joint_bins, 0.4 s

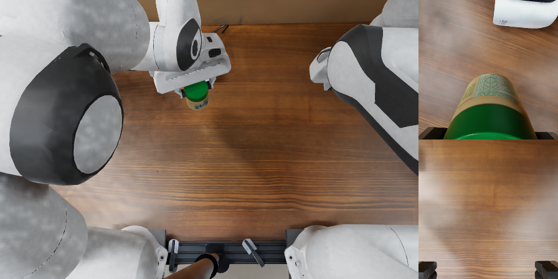R joints -1 -37 -1 -158 1 120 44, 335 -257 339, 0 2 -100, -2 -100 -2, 78. L joints -7 12 -11 -135 -12 133 16, 425 78 164, -28 -10 -95, 33 -94 1, 65. Camera 26 26 902, 32 2 -95, 0 -100 -2

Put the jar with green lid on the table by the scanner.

128 128 128 128 128 128 128 255 121 148 129 137 130 139 124 197
